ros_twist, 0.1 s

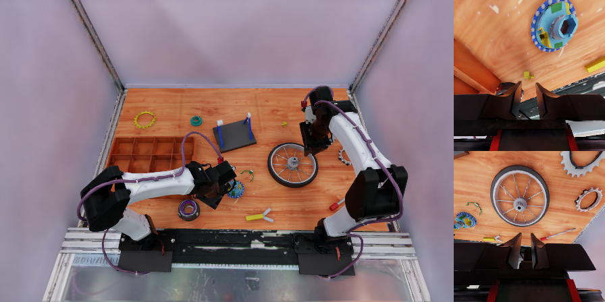R 286 -263 154, 22 4 -97, 14 -99 -1, 22. L 136 88 42, 25 -13 -96, -52 -85 -2, 35. Camera -181 8 936, 51 3 -86, 2 -100 -2

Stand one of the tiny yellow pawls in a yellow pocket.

right_twist: {linear: {x: 0.000, y: 0.000, z: 0.000}, angular: {x: 0.00, y: 0.00, z: 0.00}}
right_gripper: {position: 0.023}
left_twist: {linear: {x: 0.003, y: 0.003, z: -0.022}, angular: {x: 0.00, y: 0.00, z: 0.00}}
left_gripper: {position: 0.035}
